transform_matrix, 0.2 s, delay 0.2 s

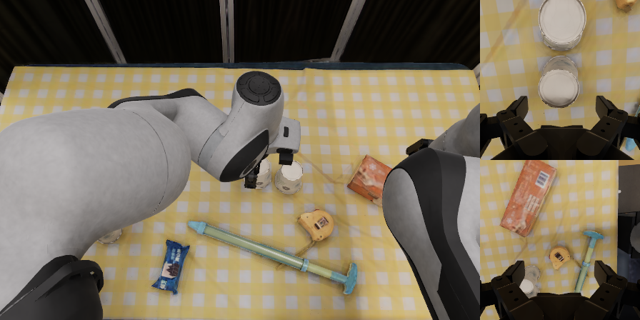R 329 -281 295, -1 0 -100, -100 3 1, 85. L 448 -17 95, 0 0 -100, -100 2 0, 85. Camera 150 -12 872, 37 3 -93, 8 -100 0
right matrix: -0.029 -1.000 -0.006 0.329 -1.000 0.029 0.000 -0.281 0.000 0.006 -1.000 0.295; gripper: 0.085
left matrix: -0.022 -1.000 0.001 0.448 -1.000 0.022 -0.001 -0.017 0.001 -0.001 -1.000 0.095; gripper: 0.085

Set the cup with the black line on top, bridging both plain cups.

right matrix: -0.028 -1.000 -0.006 0.333 -1.000 0.028 -0.001 -0.319 0.001 0.006 -1.000 0.295
left matrix: -0.023 -1.000 -0.002 0.420 -1.000 0.023 -0.001 0.034 0.001 0.002 -1.000 0.107
